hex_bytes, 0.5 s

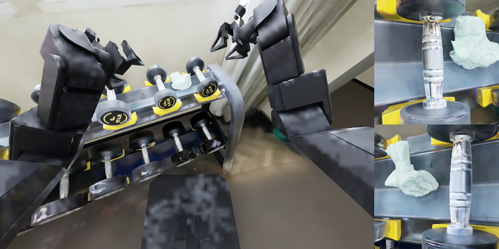R 142 219 477, -58 74 35, 81 47 35, 99. L -196 228 354, 31 70 65, 80 -56 22, 99. Base. Camera 422, 1 86 51, 100 -1 0

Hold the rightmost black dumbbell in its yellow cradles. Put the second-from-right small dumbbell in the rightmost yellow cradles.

80080080080080080002B80080080080080080002F89B8137A5
